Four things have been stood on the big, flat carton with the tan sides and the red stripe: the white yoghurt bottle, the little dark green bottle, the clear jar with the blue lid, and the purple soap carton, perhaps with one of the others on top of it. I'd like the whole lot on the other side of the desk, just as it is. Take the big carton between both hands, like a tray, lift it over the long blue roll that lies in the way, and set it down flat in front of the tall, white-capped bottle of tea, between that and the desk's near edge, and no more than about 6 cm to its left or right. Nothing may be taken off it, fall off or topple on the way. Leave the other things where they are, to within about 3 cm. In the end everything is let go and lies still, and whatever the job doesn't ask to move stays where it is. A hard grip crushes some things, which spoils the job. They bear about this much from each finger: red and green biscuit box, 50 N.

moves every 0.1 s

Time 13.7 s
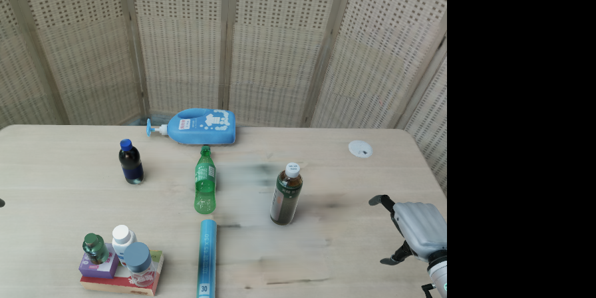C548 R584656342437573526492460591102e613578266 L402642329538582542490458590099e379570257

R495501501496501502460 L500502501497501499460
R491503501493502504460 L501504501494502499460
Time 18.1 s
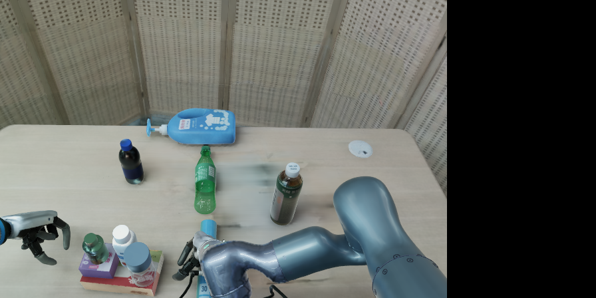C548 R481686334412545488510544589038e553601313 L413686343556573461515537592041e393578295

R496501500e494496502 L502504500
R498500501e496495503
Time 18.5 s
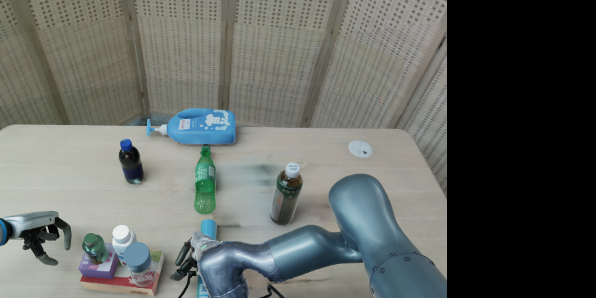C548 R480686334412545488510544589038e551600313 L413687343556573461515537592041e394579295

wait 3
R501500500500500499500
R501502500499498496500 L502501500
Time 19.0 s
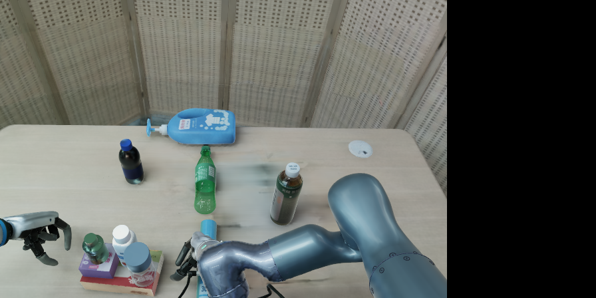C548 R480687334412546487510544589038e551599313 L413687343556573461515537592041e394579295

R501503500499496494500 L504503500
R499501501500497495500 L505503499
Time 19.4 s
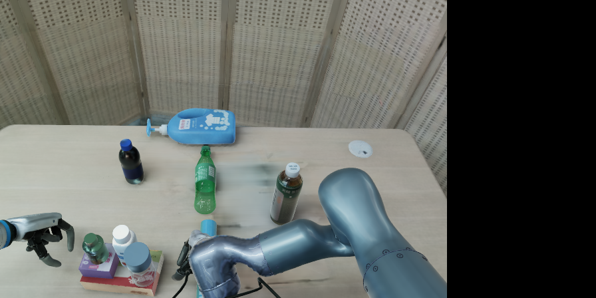C548 R480688335417553484510543590038e546598314 L415688343555574462515537592041e394580295

R474516503e468503495 L526516497
R475518499 L526518495
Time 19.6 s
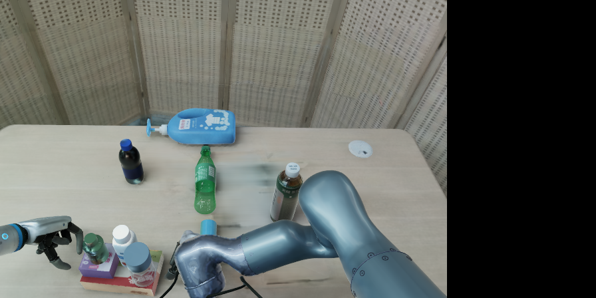C548 R475691336417553483510544589038e541598313 L420692342555574461515537592041e394582295

R483517498 L517517497
R490515499 L508515499
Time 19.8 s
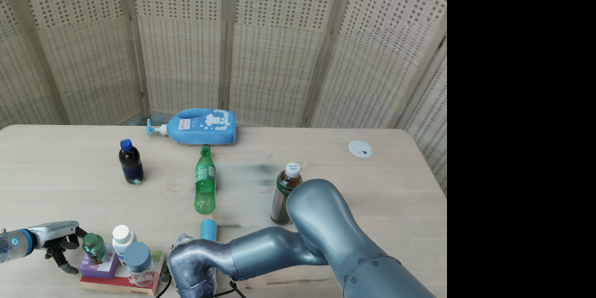C548 R473695336417553483510544589038e537600311 L423695342556573461515537592041e395585295

R492513499 L506513500
R492508499e487497498 L506508499
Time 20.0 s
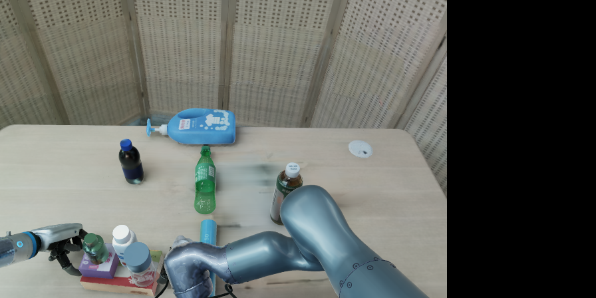C548 R471697336417553483510544589038e535601310 L424697342556573461515537592041e395587295

R492503499e486493500 L507504499
R491500497500499501500 L510499500500499498500
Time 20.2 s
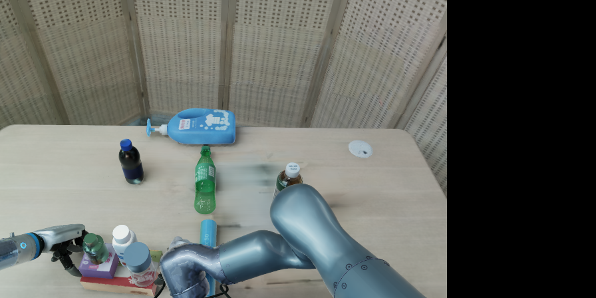C548 R470698336417553483509544589038e533600310 L425698342556573461515537592041e395588295

R490498498500499502500 L511498500
R487498497500498503500 L514497499500500497500
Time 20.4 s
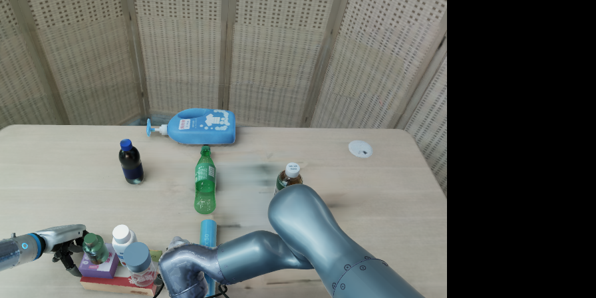C548 R469698336417553483510544589038e532600310 L426698342556573462514537592041e395588295

R486497496500498504500 L515497499500501496500
R486497495500498504500e492493501 L516497499500501496500
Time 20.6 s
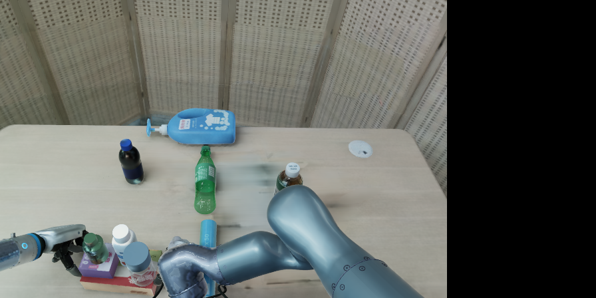C548 R469698336416552484510543590038e532600310 L426698342557573462513537592041e395588295

R485495495500498504500e491491502 L517496500501502496500
R484494495499497504500 L520494500501502495500
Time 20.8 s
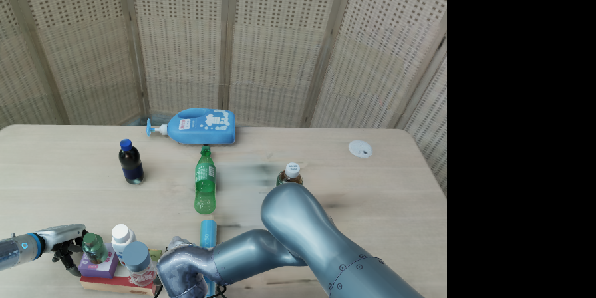C548 R469698336416553484510543590038e530598310 L426698342556573462513537592041e395587295

R484491495499497504500 L519491500501501495500
R484488495499497504500 L519487500501501495500
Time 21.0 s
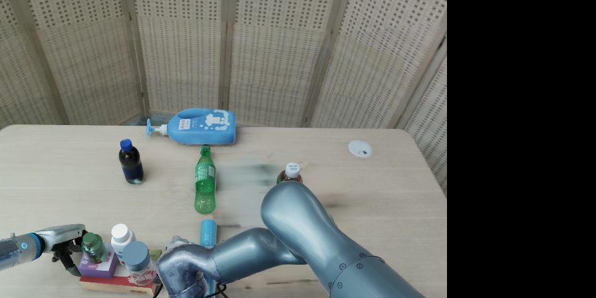C548 R469697337416553484510543590038e530598310 L426698342556574462513537592041e395587295

R484489495499497504500 L519488501501501495500
R485492495500498504500 L520492501501502495500
